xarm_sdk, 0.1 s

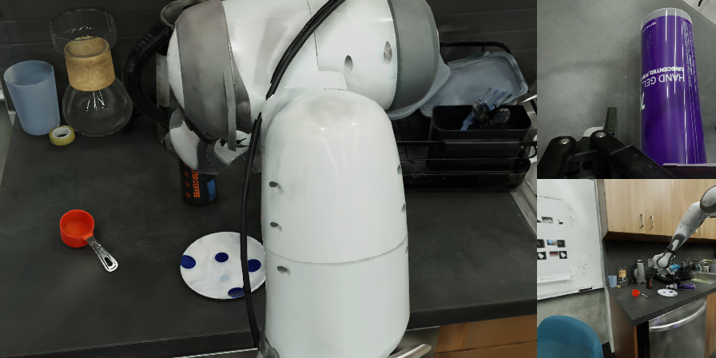R 459 -95 29, -44 -51 -74, -75 66 -1, 80. Camera -303 104 831, 75 -9 -65, -12 -99 0
arm.set_servo_cartesian([458.6, -95.4, 28.6, -179.4, -42.0, -131.5])
arm.set_gripper_position(767)

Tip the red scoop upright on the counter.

arm.set_servo_cartesian([462.3, -84.6, 77.2, -179.7, -41.8, -131.5])
